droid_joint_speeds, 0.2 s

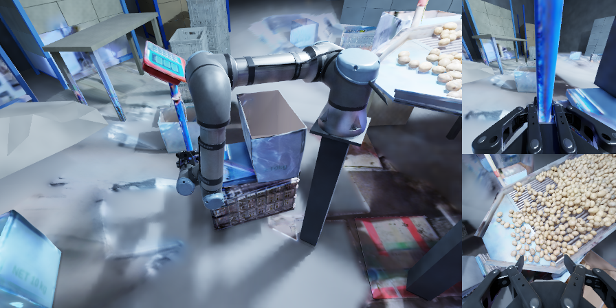R joints -71 -54 -112 -77 82 15, 379 -299 419, 47 1 -88, 4 -100 1, 88. L joints 48 -175 -86 -35 20 117, -137 890 -305, 74 60 -31, 63 -78 1, 29. Camera -751 167 503, 60 45 -66, 54 -84 -8

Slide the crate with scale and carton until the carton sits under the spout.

[0.00, 0.00, 0.00, 0.00, 0.00, 0.00, 0.00, -0.05, 0.01, -0.01, -0.07, 0.01, 0.03, 1.00]
